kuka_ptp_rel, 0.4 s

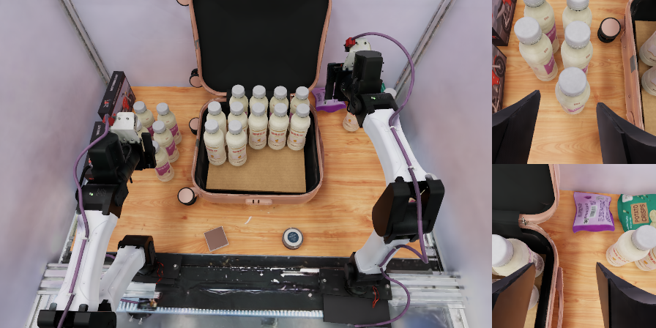R joints 9 97 94 -22 0 0, 503 -223 292, 89 15 -44, 17 -99 0, 59. L joints 3 38 44 -28 0 1, 264 322 247, 92 5 -39, 6 -100 -1, 57. Camera -189 -25 961, 51 6 -86, 10 -100 -2

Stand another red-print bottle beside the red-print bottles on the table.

R: PTP_REL {A1 13.69, A2 -2.70, A3 -0.89, A4 -2.24, A5 0.23, A6 0.05}
R: GRIP(58.2)
L: GRIP(56.5)
